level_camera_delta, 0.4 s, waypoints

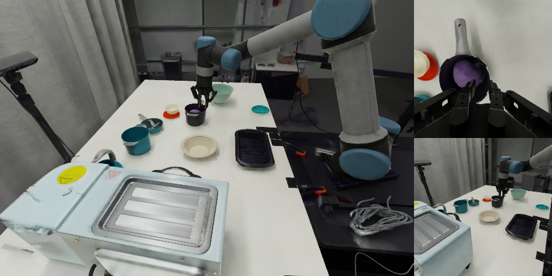R -20 452 878, -6 100 2, 93 7 -36, 26. Camera 564, 0 60 80, 100 0 0

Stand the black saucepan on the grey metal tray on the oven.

R513497496500500501501
